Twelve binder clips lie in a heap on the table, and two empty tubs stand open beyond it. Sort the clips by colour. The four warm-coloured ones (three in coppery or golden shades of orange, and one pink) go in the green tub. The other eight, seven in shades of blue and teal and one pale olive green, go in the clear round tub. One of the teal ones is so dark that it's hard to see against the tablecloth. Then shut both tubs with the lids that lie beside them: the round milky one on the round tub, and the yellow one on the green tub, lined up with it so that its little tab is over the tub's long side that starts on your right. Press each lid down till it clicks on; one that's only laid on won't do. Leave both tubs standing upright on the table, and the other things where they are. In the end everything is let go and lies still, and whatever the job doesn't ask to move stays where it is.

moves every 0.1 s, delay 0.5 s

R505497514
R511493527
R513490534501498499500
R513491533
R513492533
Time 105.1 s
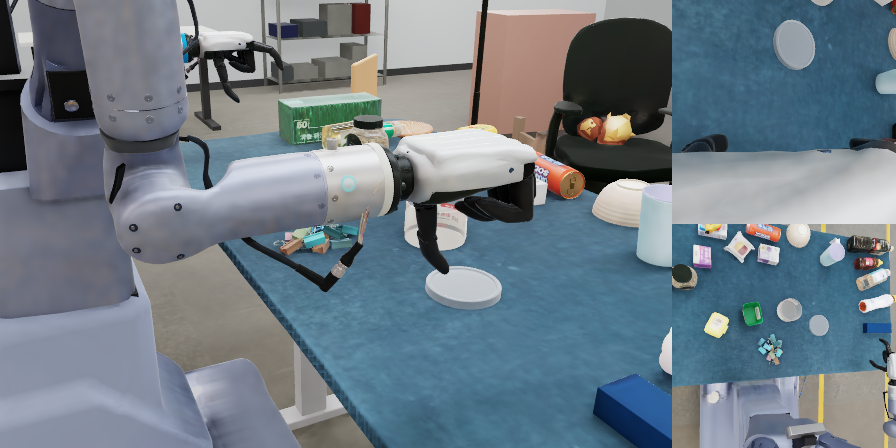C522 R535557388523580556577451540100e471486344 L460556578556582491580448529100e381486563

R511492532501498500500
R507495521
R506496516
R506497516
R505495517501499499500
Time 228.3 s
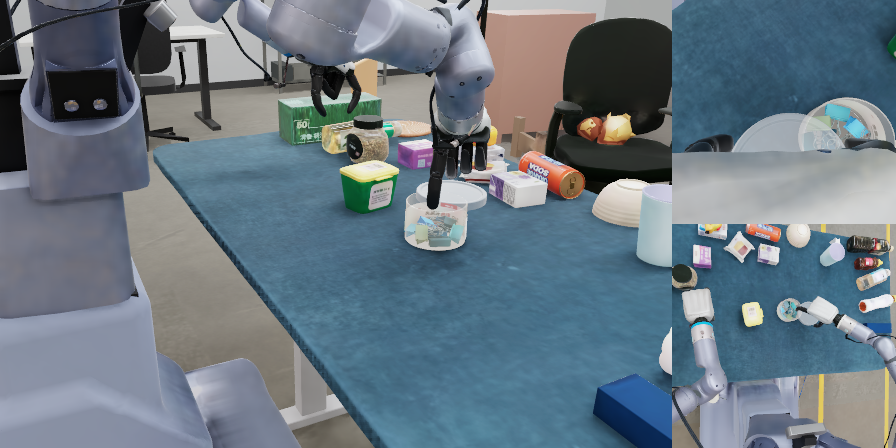C522 R536576471457590505517502598092e498506379 L500565560516595474582502557053e423476563

R497502512
R498506505
R499510502500499501490
R498509502
R498506502
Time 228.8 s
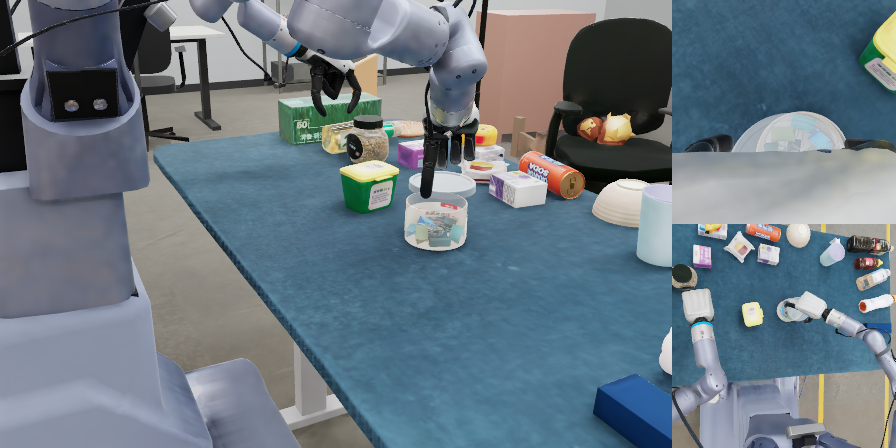C522 R535577483458591503513502599092e500507389 L500565560516595474582502557053e423476563

R499505502
R499505502
R498505502
R498504502
R499501501
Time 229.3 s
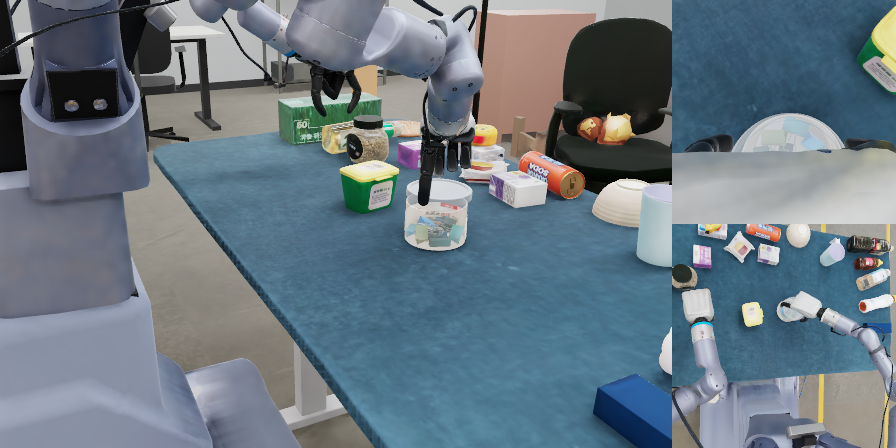C522 R535581485458591503512503599092e500510393 L500565560516595474582502557053e423476563

R499499501
hold
hold
hold
hold
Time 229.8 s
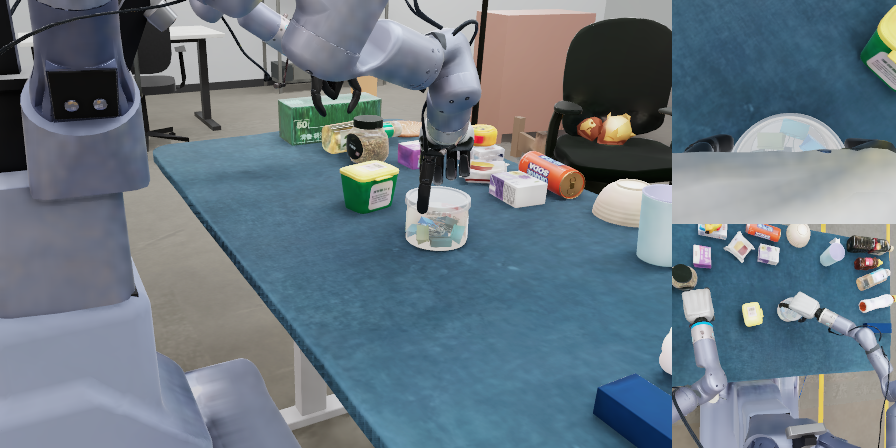C522 R535584485457590503512503599092e499512394 L500565560516595474582502557053e423476563

hold
R499499501501499500514
R499499501501499500512
R498499500500500500506
R497497500
R497487500
R497478499
R500484499
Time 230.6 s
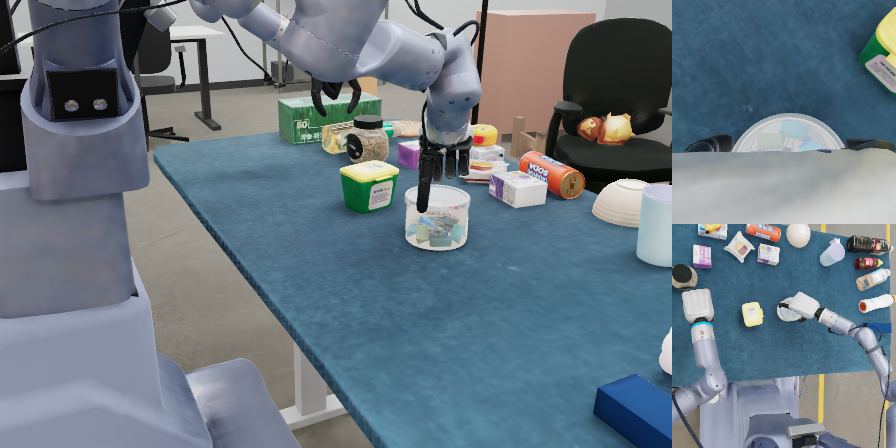C522 R534584486457590503511502599093e499512394 L500565560516595474582502557053e423476563

R501496498
hold
hold
hold
R508501499500500500460
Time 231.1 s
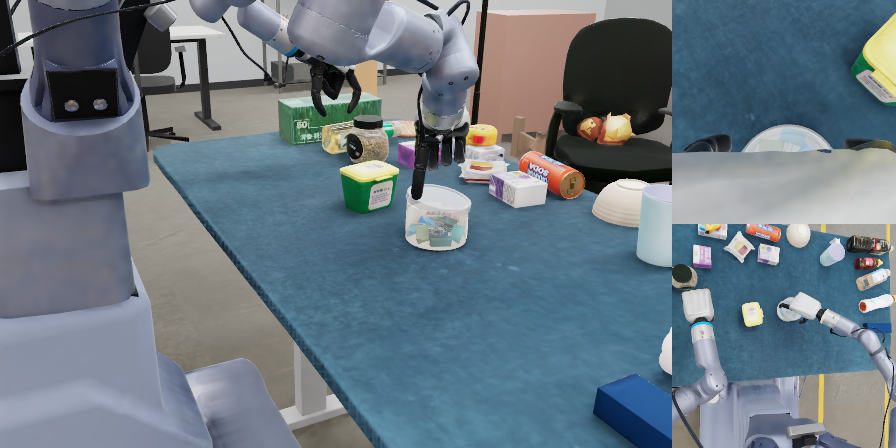C522 R532578486457590504512502599094e500508392 L500565560516595474582502557053e423476563

R516501499501500500460
R519501501502501500478
R518501502
R510505502
R502508502
R498509501
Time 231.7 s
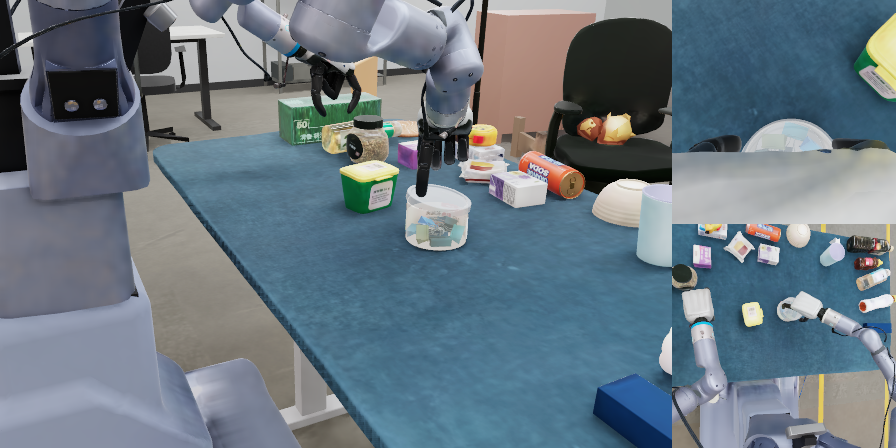C522 R535578485458591503511502599066e500508392 L500565560516595474582502557053e423476563

R499507501
R499506501
R499505501
R499506499
R499507498
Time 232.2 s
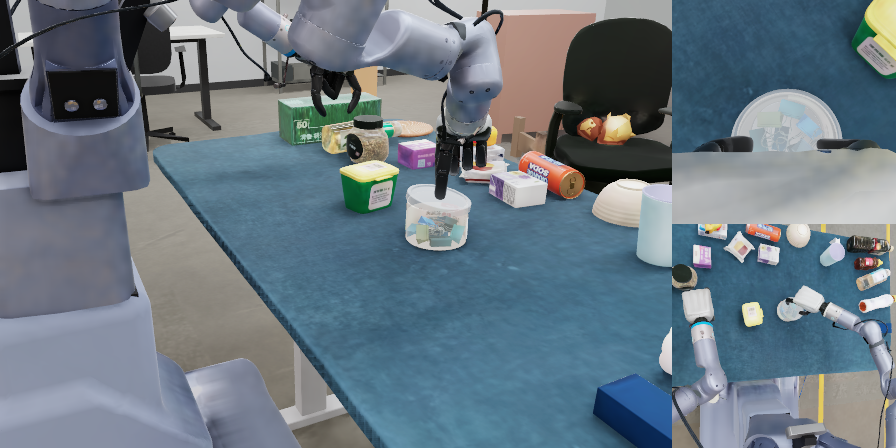C522 R541581485458591504512501599053e500511398 L500565560516595474582502557053e423476563

R498508497
R499508496
R499505497
R499505497
R499496499
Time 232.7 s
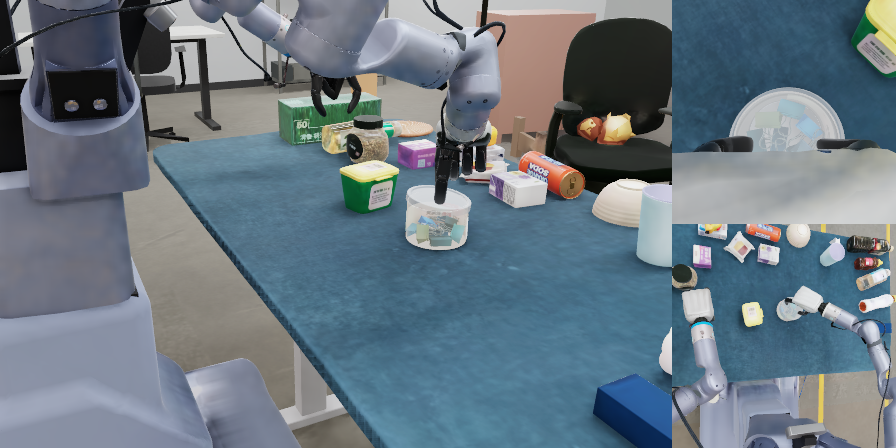C522 R541583486458591505512500599053e499512399 L500565560516595474582502557053e423476563

R500488501
R500476501
R501468501
R502480499
R502495498
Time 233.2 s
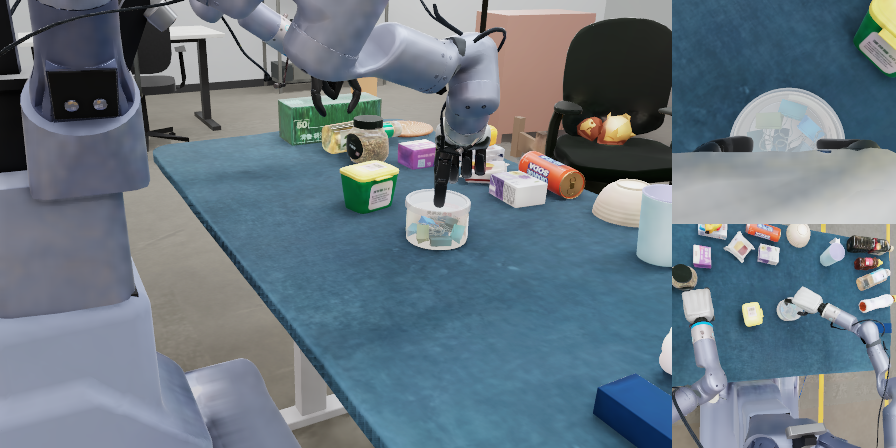C522 R540583486457590505512500599053e499512399 L500565560516595474582502557053e423476563

hold
hold
hold
R500484488501499500540
R499469476501500500540
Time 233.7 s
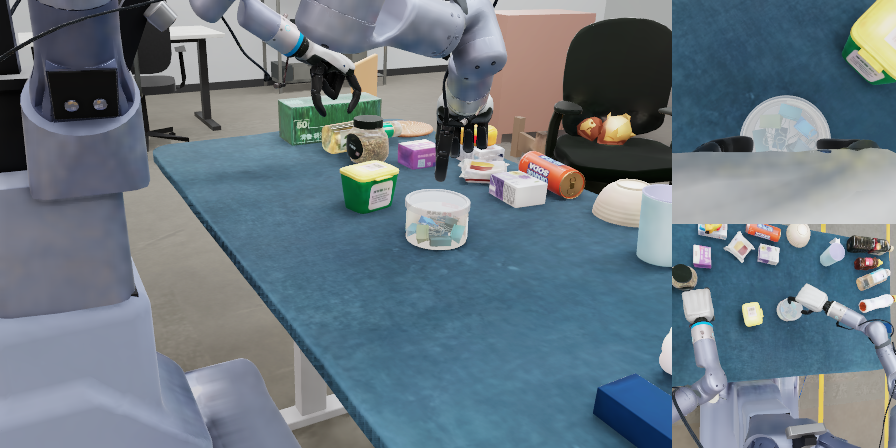C522 R540574486457590505512500599053e502506395 L500565560516595474582502557053e423476563

R502470469500501499529
R501480469500499499515
R499486472500500500508
R499490483
R500491487
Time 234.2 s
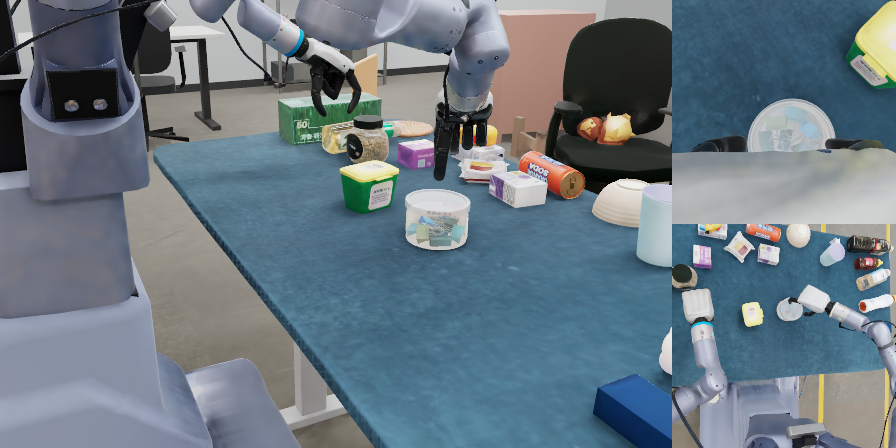C522 R540570483457590505512500599074e502505392 L500565560516595474582502557053e423476563

R500491487
R501491486
R500493489
R500494492
R499495493
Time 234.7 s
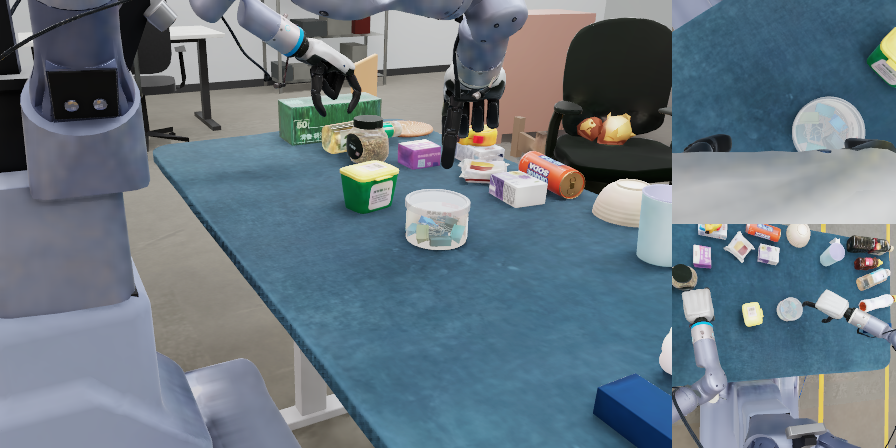C522 R540561470458591505512500599094e500498378 L500565560516595474582502557053e423476563

R500496494
R500496494
R500495494
R500496495
R500497498
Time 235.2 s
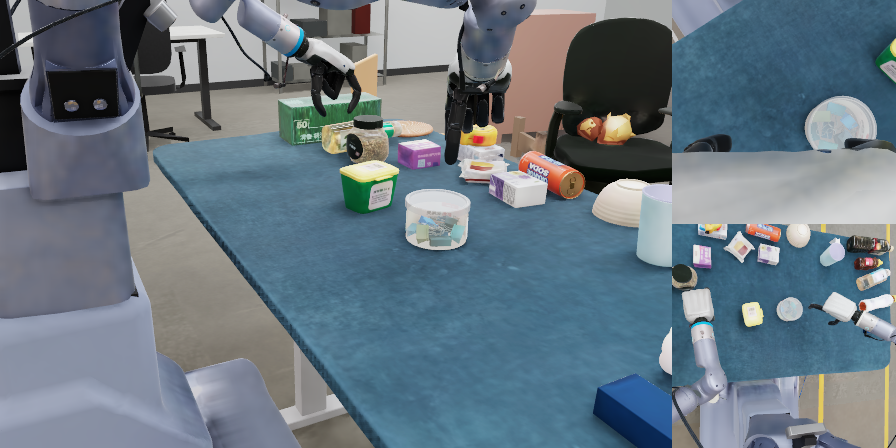C522 R540558464458590505512500599094e499496374 L500565560516595474582502557053e423476563

hold
hold
hold
hold
hold
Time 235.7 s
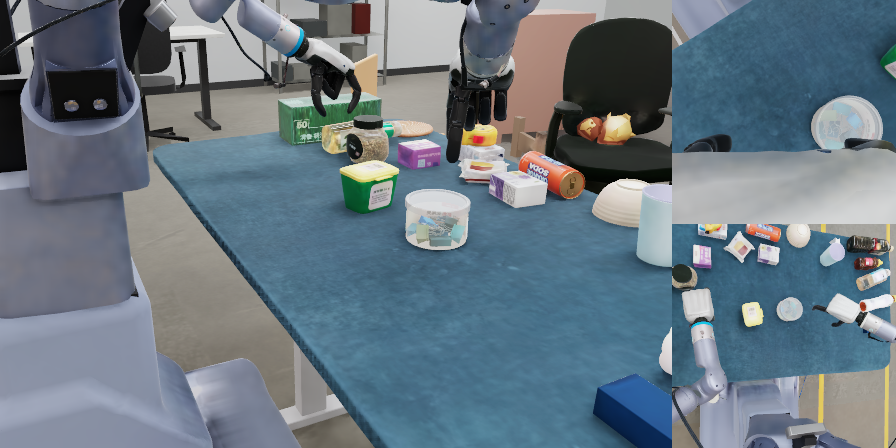C522 R540557461458591505512500599094e498495372 L500565560516595474582502557053e423476563

hold
hold
hold
hold
hold
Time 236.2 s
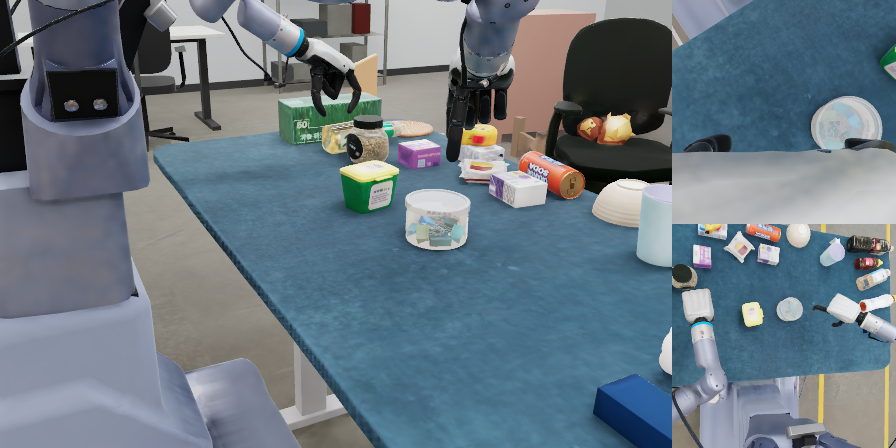C522 R540556461458590505512500599094e498495372 L500565560516595474582502557053e423476563

hold
hold
hold
hold
hold
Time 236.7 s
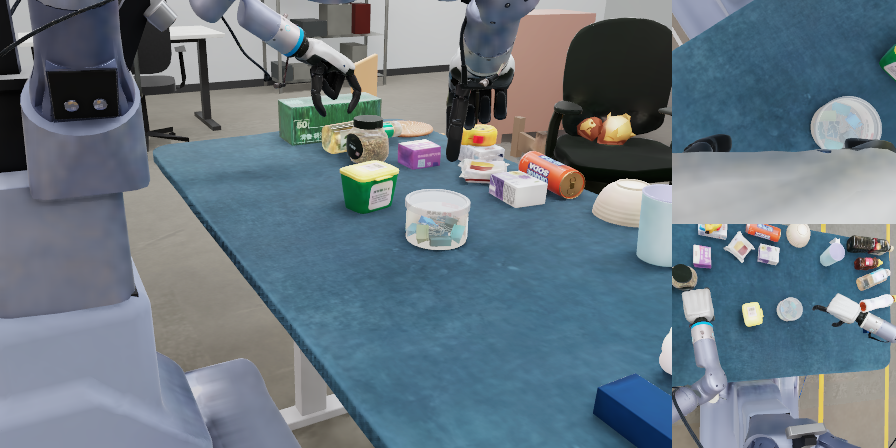C522 R540556461458590505512500599094e498495372 L500565560516595474582502557053e423476563

hold
hold
hold
hold
hold
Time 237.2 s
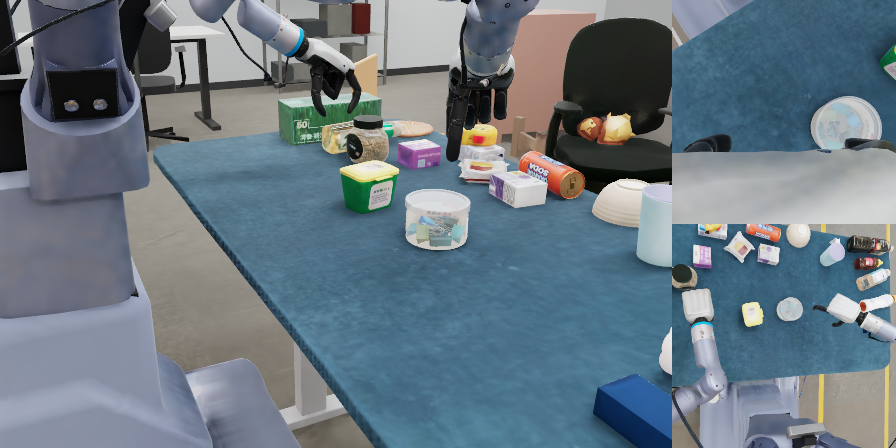C522 R540556461458590505512500599094e498495372 L500565560516595474582502557053e423476563

done
